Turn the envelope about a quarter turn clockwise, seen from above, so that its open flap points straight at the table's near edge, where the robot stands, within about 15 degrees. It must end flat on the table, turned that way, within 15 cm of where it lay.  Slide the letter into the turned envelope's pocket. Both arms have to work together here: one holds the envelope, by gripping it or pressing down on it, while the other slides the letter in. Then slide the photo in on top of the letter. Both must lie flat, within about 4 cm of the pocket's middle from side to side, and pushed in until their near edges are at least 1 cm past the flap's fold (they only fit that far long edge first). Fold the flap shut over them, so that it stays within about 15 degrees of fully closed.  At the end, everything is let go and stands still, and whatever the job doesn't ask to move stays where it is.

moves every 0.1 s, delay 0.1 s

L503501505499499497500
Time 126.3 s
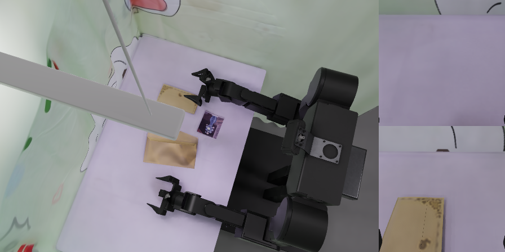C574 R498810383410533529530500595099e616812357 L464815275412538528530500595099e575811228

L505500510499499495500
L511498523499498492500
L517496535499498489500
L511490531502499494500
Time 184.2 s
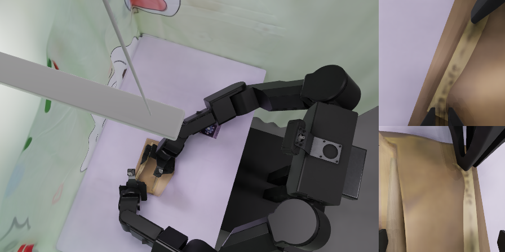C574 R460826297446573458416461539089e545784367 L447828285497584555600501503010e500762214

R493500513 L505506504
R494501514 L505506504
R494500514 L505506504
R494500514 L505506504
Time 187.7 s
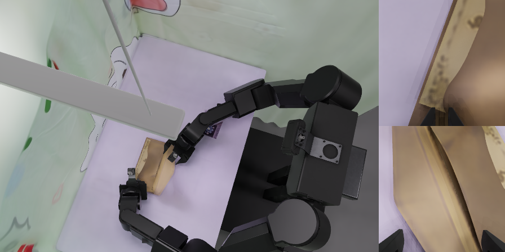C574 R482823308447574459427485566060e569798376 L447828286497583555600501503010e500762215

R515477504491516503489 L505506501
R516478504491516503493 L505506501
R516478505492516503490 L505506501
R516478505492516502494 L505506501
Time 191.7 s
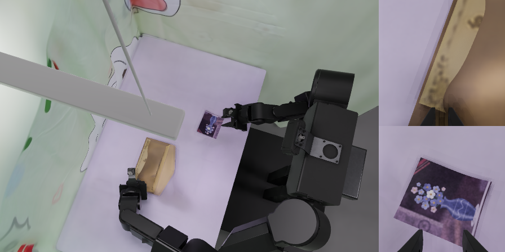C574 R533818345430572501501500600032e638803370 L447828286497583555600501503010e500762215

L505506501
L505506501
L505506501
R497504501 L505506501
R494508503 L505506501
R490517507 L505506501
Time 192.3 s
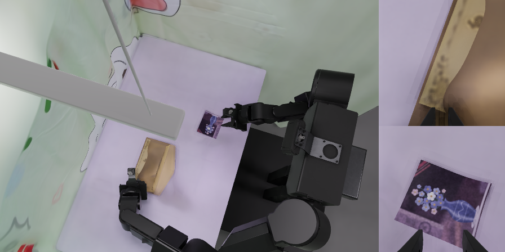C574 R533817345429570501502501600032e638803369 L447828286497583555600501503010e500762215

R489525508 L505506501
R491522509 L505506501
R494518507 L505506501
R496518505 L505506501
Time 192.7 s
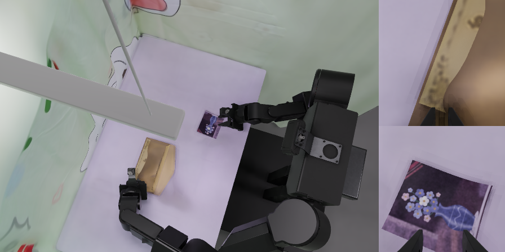C574 R530823347429570501503501600032e637803370 L447828286497583555600501503010e500762215

R497515505 L505506501
R498515504 L505506501
R498513503 L505506501
R499513504 L505506501
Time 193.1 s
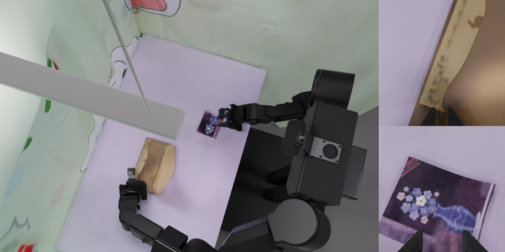C574 R529826347429570501503501600032e637803370 L447828286497583555600501503010e500762215

R499513503 L505506501
R499514503 L505506501
R500515503 L505506501
R500515502 L505506501
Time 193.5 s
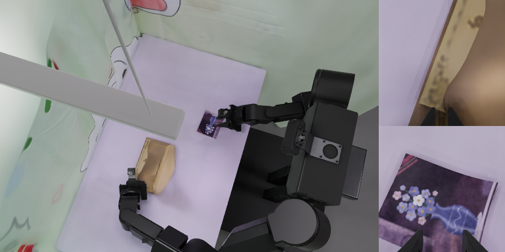C574 R529828348429570501503501600032e637803370 L447828286497583555600501503010e500762215

R501513502 L505506501
R501512502 L505506501
R501509501 L505506501
R500508502 L505506501
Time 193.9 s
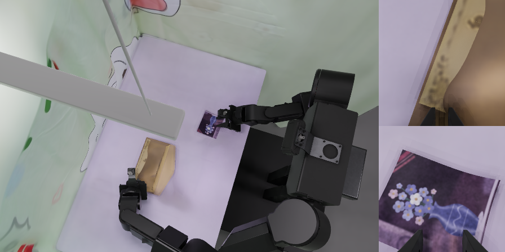C574 R529830348429570502503501600032e637803370 L447828286497583555600501503010e500762215

R500508502 L505506501
R501508501 L505506501
R501506501 L505506501
R500505501 L505506501
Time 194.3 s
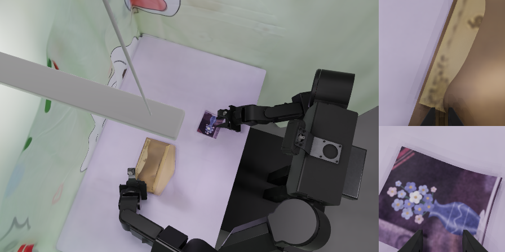C574 R529830348429571501503501600032e637803370 L447828286497583555600501503010e500762215

R500505501 L505506501
R500504501 L505506501
R501503500 L505506501
R501503500 L505506501
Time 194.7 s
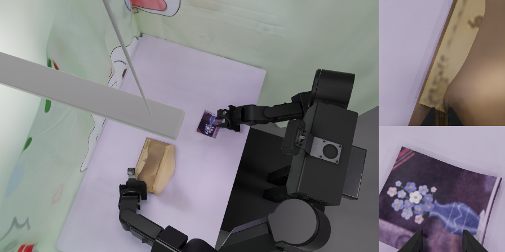C574 R528830348429570501503501600032e636804369 L447828286497583555600501503010e500762215

R501503500 L505506501
R501503501 L505506501
R501503501 L505506501
R501503500 L505506501
R502503500 L505506501
R502503500 L505506501
R501503500 L505506501
R501502500 L505506501
R501502500 L505506501
R501502500 L505506501
R500502500 L505506501
L505506501
R501502501 L505506501
R501502501 L505506501
R501502500 L505506501
R501502500 L505506501
R498502494 L505506501
R495502488 L505506501
R491502476 L505506501
R487503463499498499500 L505506501
R491502470 L505506501
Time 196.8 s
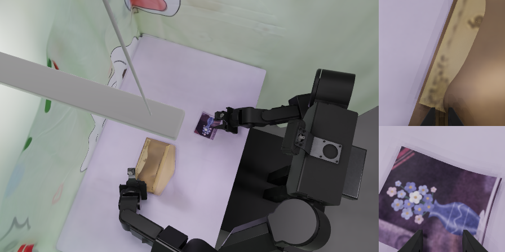C574 R524830342429570502503500600032e632806366 L447828286497583555600501503010e500762215

R491502473 L505506501
R489502470 L505506501
R490502471 L505506501
R491502469499497500500 L505506501
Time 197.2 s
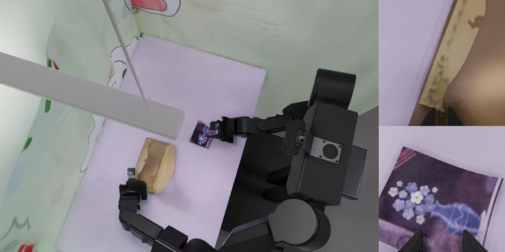C574 R520830332429570501502502600032e626809358 L447828286497583555600501503010e500762215

R490502469501497500500 L505506501
R491502474 L505506501
R491502469499496499500 L505506501
R490502469500495499500 L505506501
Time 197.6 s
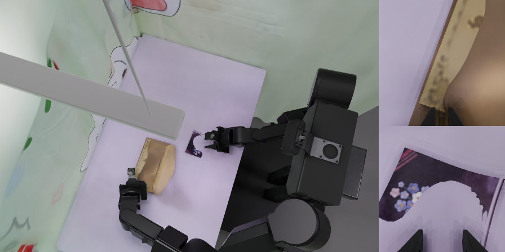C574 R516830323429570499499500600032e621812351 L447828286497583555600501503010e500762215

R492502474500496499500 L505506501
R491502470500496499500 L505506501
R490502468500496499500 L505506501
R492502474500496499500 L505506501
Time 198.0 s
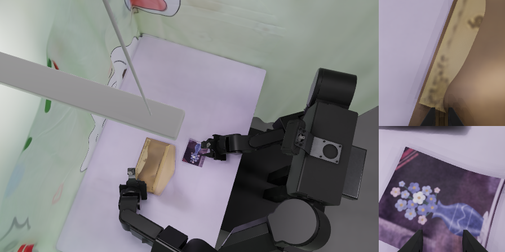C574 R511830313429570496494501600032e615813347 L447828286497583555600501503010e500762215

R493502474500496499500 L505506501
R492501476501497500500e482501496 L505506501
R492502477500497500500e481501499 L505506501
R494503477501496500500 L505506501
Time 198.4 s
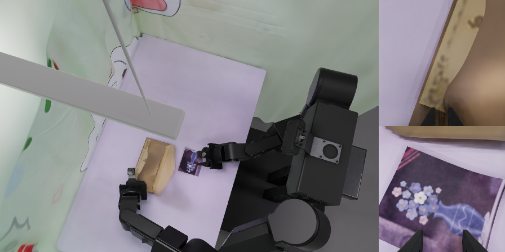C574 R507830304429570493490500600032e609813343 L447828286497583555600501503010e500762215

R496502482500498499500 L505506501
R496502482500497499500 L505506501
R497502486e487500502 L505506501
R498502489e487500506 L505506501
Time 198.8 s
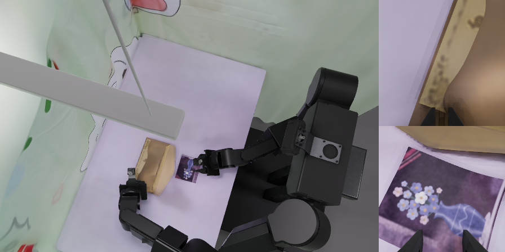C574 R505830298429570491488501599032e604813342 L447828286497583555600501503010e500762215

R500501490 L505506501
R500500495 L505506501
R500500494 L505506501
R498500491500498500500e489499505 L505506501
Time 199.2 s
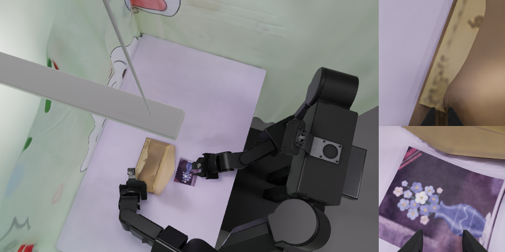C574 R504831296429570490487500599032e600813342 L447828286497583555600501503010e500762215

R498501492e488499507 L505506501
R500501493 L505506501
L505506501
R503500500 L505506501
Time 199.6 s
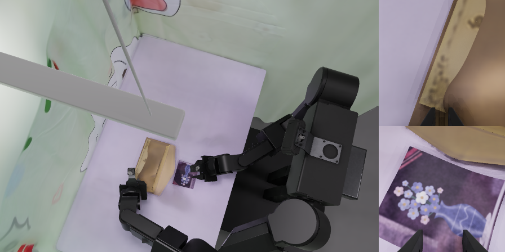C574 R503831294430570490486501599032e597813343 L447828286497583555600501503010e500762215

R503500499 L505506501
R503500500 L505506501
R502500500 L505506501
R502500501 L505506501
R502500501 L505506501
R502500501 L505506501
L505506501
L505506501
L505506501
L505506501
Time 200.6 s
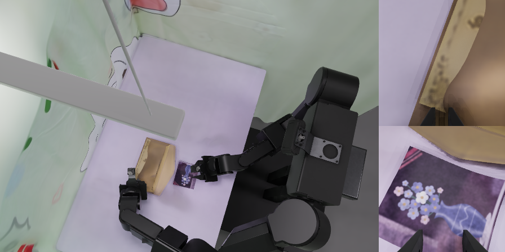C574 R503831293430570489485501599032e596813343 L447828286497583555600501503010e500762215

L505506501
L505506501
L505506501
R497500500 L505506501
R494500500501500500500 L505506501
R487500499502500500500 L505506501
R480500499503500501500 L505506501
R475502500504499501500e468495506 L505506501
R474503503505499500500e466494510 L505506501
R474502504507497501500 L505506501
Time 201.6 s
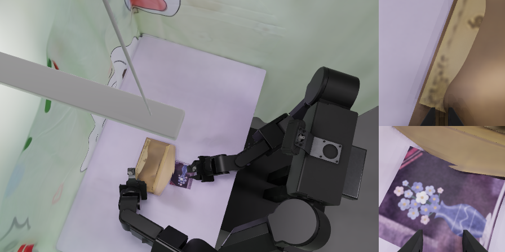C574 R497830293430570490484498599032e591812344 L447828286497583555600501503010e500762215

R475501506506498501500 L505506501
R476501504506498501492 L505506501
R475502503506497501492 L505506501
R475503501508496501484e468490509 L505506501
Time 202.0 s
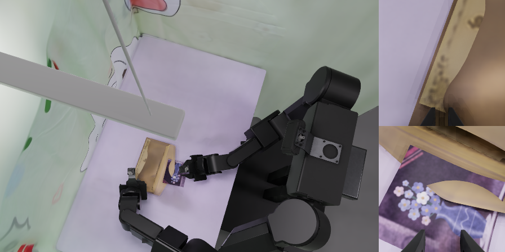C574 R490830295429570493482491598023e582810347 L447828286497583555600501503010e500762215

R475502500509496501489e466488509 L505506501
R475503501510494502490 L505506501
R475503504509495502500 L505506501
R476502505509495502500 L505506501
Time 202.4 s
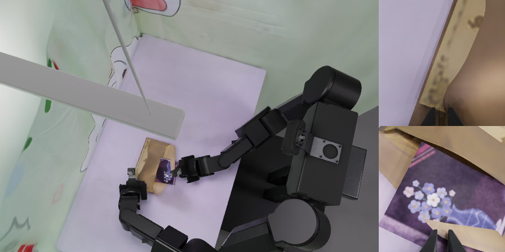C574 R482830294428569494475482595004e573806350 L447828286497583555600501503010e500762215

R476503507508495502500 L505506501
R480504507507497501496 L505506501
R485504507505498500500e480489509 L505506501
R490501504503498500500e484491510 L505506501
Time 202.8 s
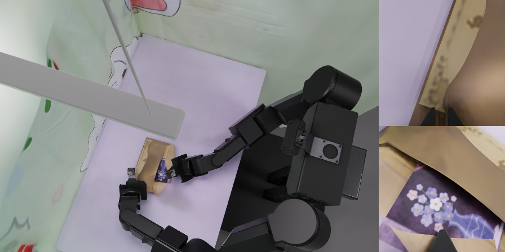C574 R477830295427568494471477593000e567804352 L447828286497583555600501503010e500762215

R494501504504497501500 L505506501
R495498503503497501505 L505506501
R496496503502495501505 L505506501
R497491505503490500512 L505506501
